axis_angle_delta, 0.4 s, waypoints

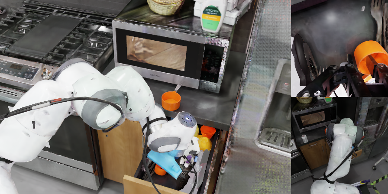R 538 -251 -101, 3 20 -98, 20 96 20, 29. Camera -221 -540 981, 68 34 -65, 45 -89 0

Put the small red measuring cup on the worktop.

position: -0.1 -0.3 -0.1; rotation: -0.90 0.44 0.02 1.5; gripper: 3.0
